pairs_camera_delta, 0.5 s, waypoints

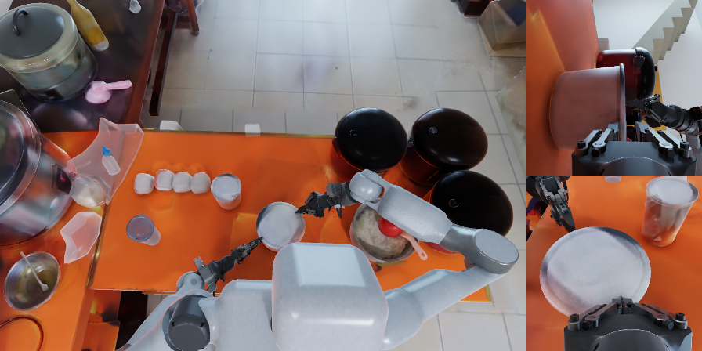R 123 138 1211, -63 36 69, -10 -92 38, 0. L -11 231 1171, 81 -53 24, 1 -41 -91, 26. Camera 1290, 0 -40 -92

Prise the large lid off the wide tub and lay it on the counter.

R: position x=+5 y=+10 z=+10 rotation rx=-1.0 ry=+1.4 rz=-0.5 | L: position x=+7 y=-8 z=-5 rotation rx=+0.5 ry=+0.5 rz=-0.1 grip=+1
